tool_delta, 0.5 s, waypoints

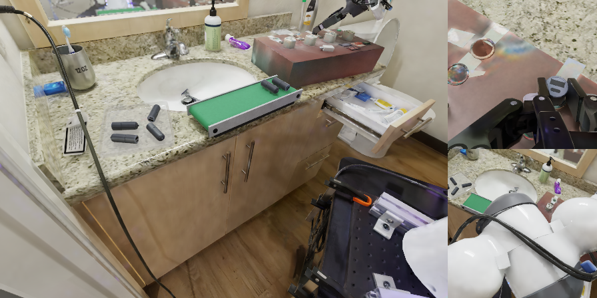R 374 241 925, -63 69 35, 51 3 86, 22. Camera 354, 3 70 71, 100 -4 0

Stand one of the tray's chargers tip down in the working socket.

R500500500500500500524
